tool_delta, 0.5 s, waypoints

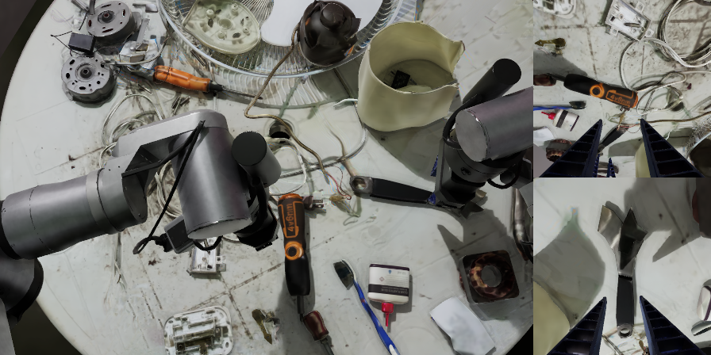R 283 916 274, 1 100 0, -18 1 -98, 43. L -11 820 204, 14 99 7, -44 0 90, 49. Camera 979, 0 95 30, 100 0 0

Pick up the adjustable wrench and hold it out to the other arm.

R498502502499499502501 L500501500500500501501
